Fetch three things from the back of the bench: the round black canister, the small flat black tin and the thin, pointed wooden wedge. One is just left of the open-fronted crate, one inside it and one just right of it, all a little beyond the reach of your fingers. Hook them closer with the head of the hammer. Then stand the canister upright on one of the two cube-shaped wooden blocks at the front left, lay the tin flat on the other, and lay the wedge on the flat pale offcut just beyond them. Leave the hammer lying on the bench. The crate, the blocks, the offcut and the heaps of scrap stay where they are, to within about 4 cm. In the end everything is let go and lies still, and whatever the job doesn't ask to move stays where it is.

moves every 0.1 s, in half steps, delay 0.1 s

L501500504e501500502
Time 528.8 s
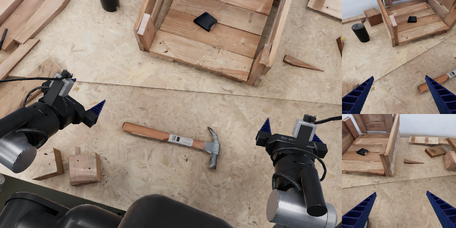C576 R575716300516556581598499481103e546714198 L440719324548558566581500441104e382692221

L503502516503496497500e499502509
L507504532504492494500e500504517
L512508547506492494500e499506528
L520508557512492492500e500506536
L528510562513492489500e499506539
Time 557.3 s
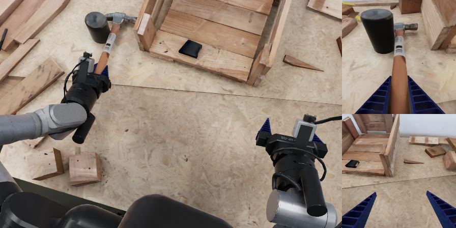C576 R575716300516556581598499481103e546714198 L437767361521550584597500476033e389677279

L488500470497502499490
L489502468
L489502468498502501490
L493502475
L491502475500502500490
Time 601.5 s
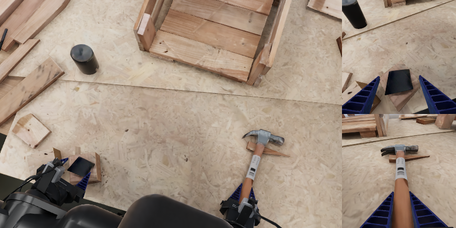C576 R558772260532543584594500465032e569697163 L429747274540564566586500449079e366650252

R496496482
R501484496
R501456497
R503432497
R505450502
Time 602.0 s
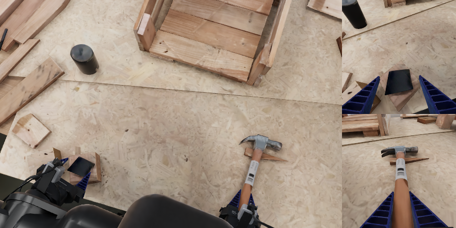C576 R556767256530546584594500466032e571694160 L429747274540564566586500449079e366650252

R508480504
R509498501
R509496501
R509496501
R509496501
R507498502
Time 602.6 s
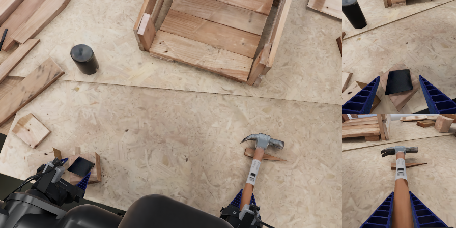C576 R556763256531545584594500465032e573692159 L429747274540564566586500449079e366650252

R504498501
hold
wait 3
R530502496
R560506490504502499490
R568508489
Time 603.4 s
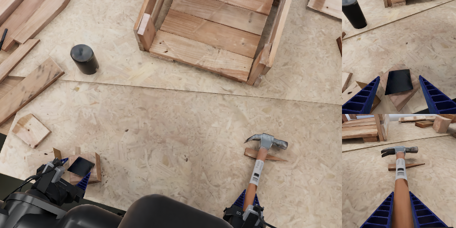C576 R561763256532544584593501464032e574690159 L429747274540564566586500449079e366650252

R563510486
R569510486501502497490
R570508488
R567508487501502497490
R572508488
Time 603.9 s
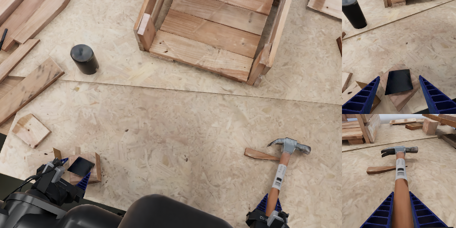C576 R577765253534542584593501463032e581683159 L429747274540564566586500449079e366650252

R568508489501502497490
R558514490
R544518493501500497490
R539518495
R533512497501502497490
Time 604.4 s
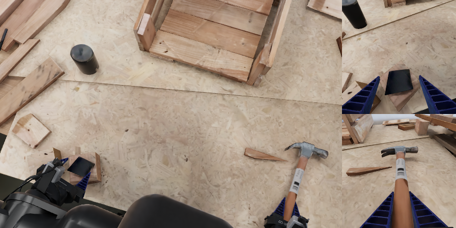C576 R591768250534541585592501462032e585680160 L429747274540564566586500449079e366650252

R520506497
R511510500
R507514502
R506516500
R503516497
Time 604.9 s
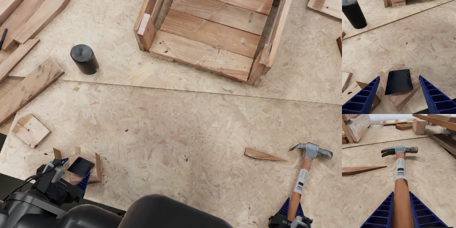C576 R594770250536539585592500461032e584682161 L429747274540564566586500449079e366650252

R501516496
R499516496
R499516496
R499512496
R498508494
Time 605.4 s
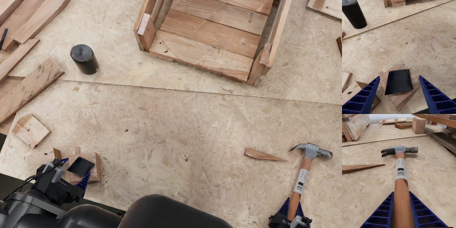C576 R595773250536539585592500461032e583684162 L429747274540564566586500449079e366650252

R499506496
R499506496
R497506497
R497506497
R499504496
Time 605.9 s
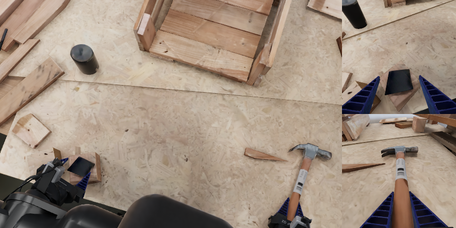C576 R595774250536539585592500461032e583684162 L429747274540564566586500449079e366650252

hold
hold
hold
R500500500500500500530
R500500500500500500530
R499502498500500500526
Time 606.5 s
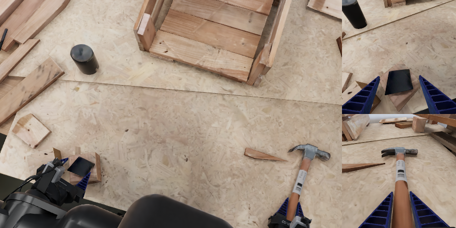C576 R595773250536539585592500461045e583684162 L429747274540564566586500449079e366650252

R499504496498500501507
R499504496
R497502499
hold
R499464498
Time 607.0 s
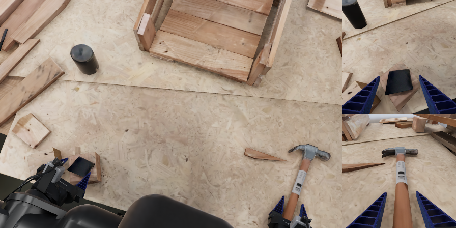C576 R595774250536539585592500461061e584683162 L429747274540564566586500449079e366650252

R499426498
R502402506
R501402508
R500440506
R500478506
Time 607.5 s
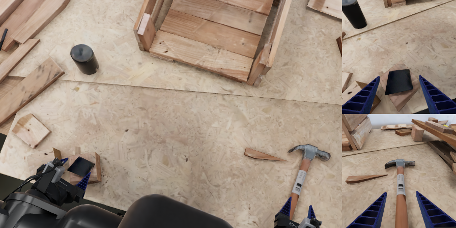C576 R595756249536540584592500461061e590671159 L429747274540564566586500449079e366650253

R503498501
R503496503
R503496503
R503496503
R503498503
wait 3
L511504502498504501500e501502502
L542512504499514503500e501512504
L581516512501526502500e504526505
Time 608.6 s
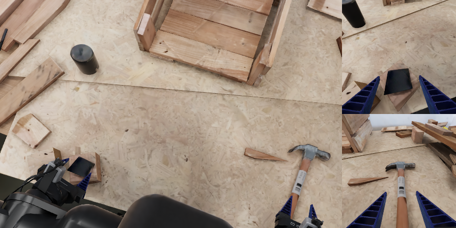C576 R595755250536540584592500461061e590669159 L430748273541565564584500446079e366651253

L603510515499534498500e505532507
L598500514502532495500e505526509
L569494510502522495500e505520507
L532496506501508497500e503508503
L510496505
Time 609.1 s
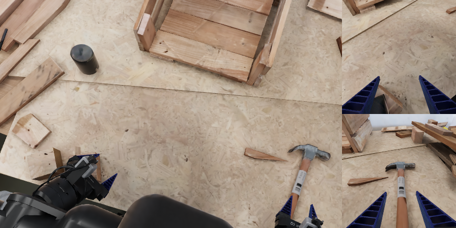C576 R595755250536540584592500461061e590669159 L450750275555565553570500428079e367657254

L503498501
hold
hold
L503500503e501500502
L512504509501502502500e504508505
L525510517501506504500e507520508
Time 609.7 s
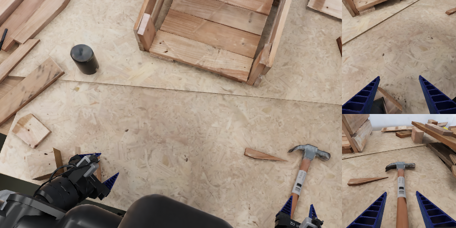C576 R595755250536540585592500461061e590669159 L451750276555565553569500428079e368659254

L540512522501508504500e511530513
L552512526503510501500e515538518
L564510526503514501500e521542522
L574508525501518502500e524546527
L588500520500520500500e530546532
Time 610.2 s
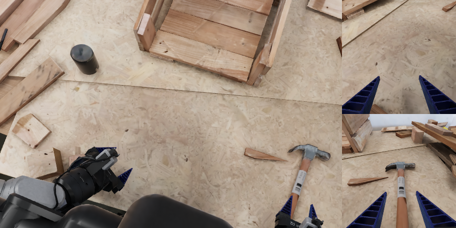C576 R595755250536540585592500461061e590669159 L463754280557567548562503422079e371667258

L594492514501522497500e536544536
L596484507501526496500e539538537
L593480499499526496500e538532535
L585476496500524494500e537528532
L572474494502522493500e531522527
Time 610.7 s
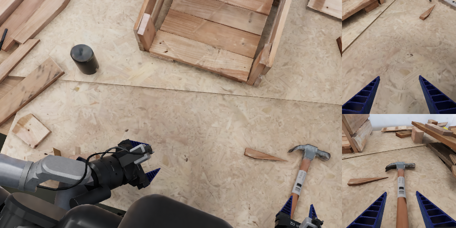C576 R595755250536540585592500461061e590669159 L486752281567566533544500410079e380677267

L553480494501516496500e524514521
L533486497501510497500e515508514
L513494502e506502506
L503498503
hold
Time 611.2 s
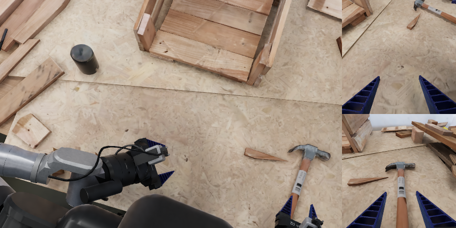C576 R595755250536540585592500461061e590669159 L496748279572564526534500406079e385680271

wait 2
L503504503e502504499
L510516505499502503500e510510505
L520534508499506504500e523518511
L532546512500512506500e536526517
L543556513498514507500e548532521
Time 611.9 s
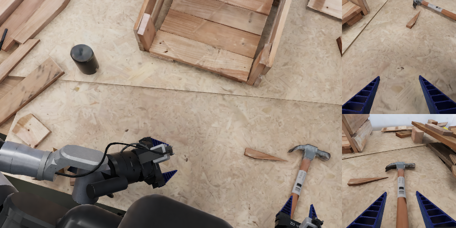C576 R595755250536540585592500461061e590669159 L499753280572566523530500405079e389683273

L557556518498516507500e562534527
L570556518498518507500e574534531
L581550520498518505500e585532532
L591544517497520503500e593526531
L600532518498520501500e599520529
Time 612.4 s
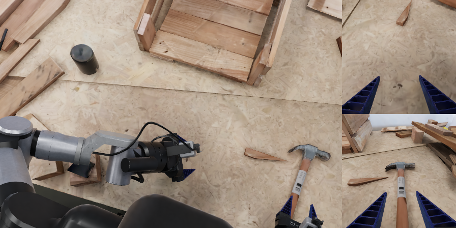C576 R595755250536540585592500461061e590669159 L517766283571570509514498401079e407692279

L605520516499518498500e604512525
L609508515501516496500e605504521
L608500511501516496500e603498515
L601492511502514495500e596492509
L593486512504510492500e587488506
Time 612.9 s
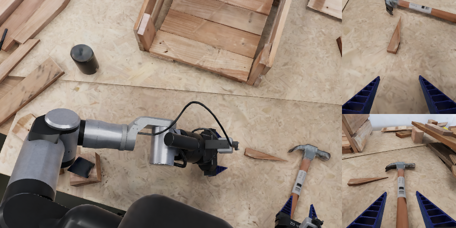C576 R595755250536540585592500461061e590669159 L545769284573568495497497400079e433694284

L580484510504508492500e573486502
L564486507502506495500e561486498
L547488507503504497500e545490497
L527492505e525494498
L510498503e510498499
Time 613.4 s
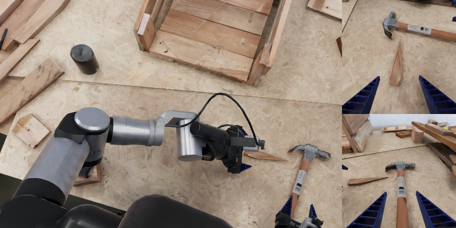C576 R595755250536540585592500461061e590669159 L562765285576564492490499401079e449691284

hold
hold
hold
hold
L503508501500500500486
L506516500500500500486
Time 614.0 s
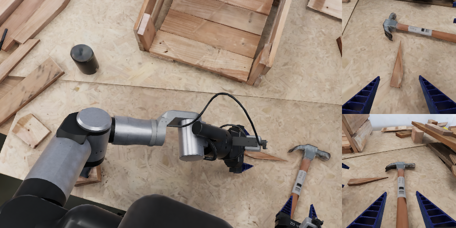C576 R595755250536540585592500461061e590669159 L563765285576564492490500401077e450691284

L508520497500500500492
L506518498
L504516499
L504514499
L503512497
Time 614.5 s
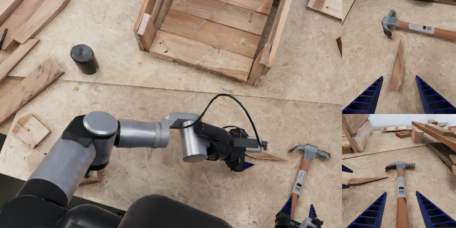C576 R595755250536540585592500461061e590669159 L564769285576564492490499400066e453692282

L504512499
L504512499
L502508499
L502508499
L504508499
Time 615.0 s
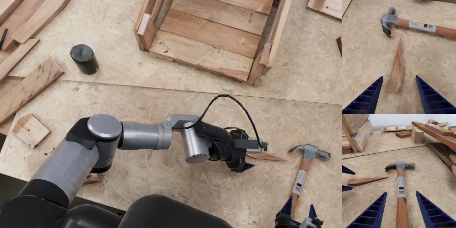C576 R595755250536540585592500461061e590669159 L565771285576564492490499400066e455692281

L504510499e511494500
L504510499e511494500
L502510499
L502510499
L502510499
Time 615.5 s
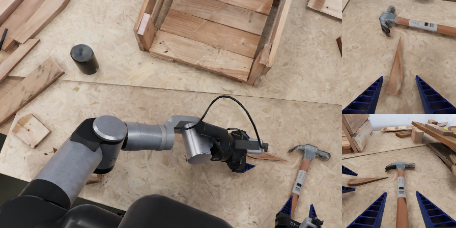C576 R595755250536540585592500461061e590669159 L566773284576564492490500401066e458692280

L502510499
L502510499
L502506499
hold
hold
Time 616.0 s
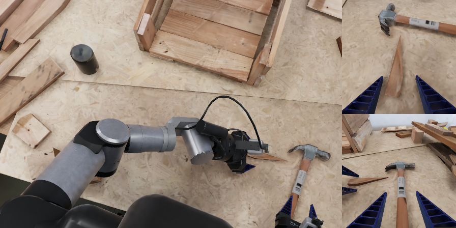C576 R595755250536540585592500461061e590669159 L567775284576564492490500401066e459693278

hold
L500500500500500500460
L500500500500500500460
L500500500500500500460
L500500500500500500466
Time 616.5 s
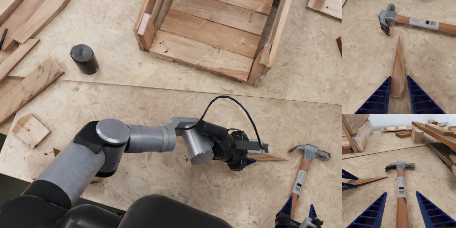C576 R595755250536540585592500461061e590669159 L567775284576564492490500401030e459693278

L500500500500500500474
L500500500500500500474
L500500500500500500474
L500488500
L500476500
L500474500
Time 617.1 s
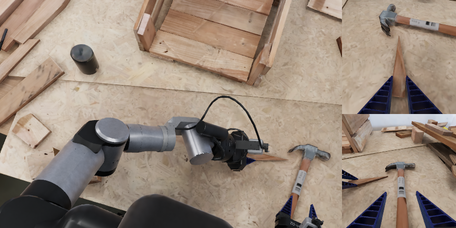C576 R595755250536540585592500461061e590669159 L567774284576564492491499400027e458692279

L501474497
L499472498
L500468500
L502468499
L502468499
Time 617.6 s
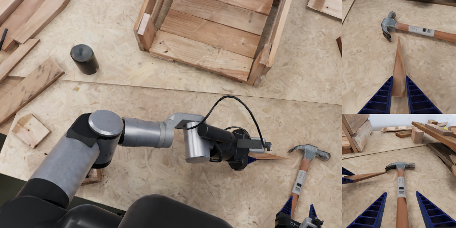C576 R595755250536540585592500461061e590669159 L566767284576564492490499400027e456690283

L502478499
L501490502
hold
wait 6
L495502504e494502500
L477508514500496500490e479504505
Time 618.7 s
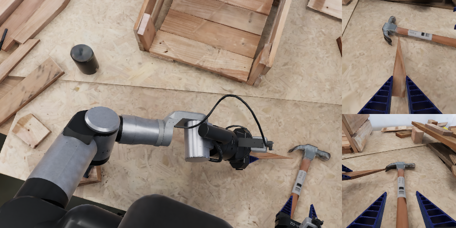C576 R595755250536540585592500461061e590669159 L567764284576564492490500401027e453689285

L452514527499490503490e455506511
L428518536499486503490e434508512
L411518537499484503490e415508513
L395516539499482503490e401504509
L385512534498482501490e391500504
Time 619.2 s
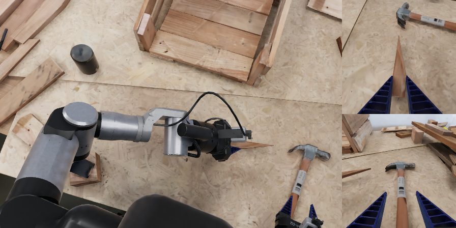C576 R595755250536540585592500461061e590669159 L550767294575566501501500400027e439690287

L376504528500482500490e385492498
L375496518500482500490e385484492
L382488507499482498490e389478486
L389482497499484498490e398472481
L402476488499488498490e408468479
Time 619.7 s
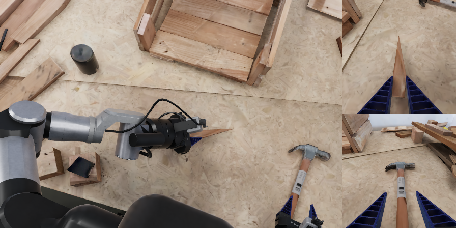C576 R595755250536540585592500461061e590669159 L518767301574566515519501402027e411686286

L418472484499490496490e423466478
L435474483499492496490e438468479
L454478482e454474484
L474486486e475484490
L491494493e490494495
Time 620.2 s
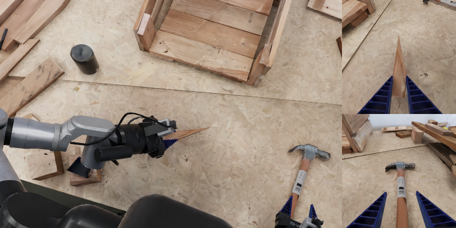C576 R595755250536540585592500461061e590669159 L501760299574564520526500403027e394678282

hold
hold
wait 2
L496500501499496498490e496502495
L487502507497492499490e490504489
L473506514497486499490e480504479
